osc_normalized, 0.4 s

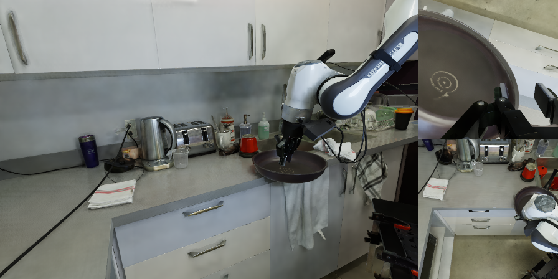R 494 -27 297, 20 -18 -96, 35 93 -10, 38. Camera 355 708 573, 52 -82 -25, -85 -52 -7

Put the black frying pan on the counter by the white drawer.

[-0.297, -0.611, 0.104, 0.268, -0.007, -0.275, 0.15]
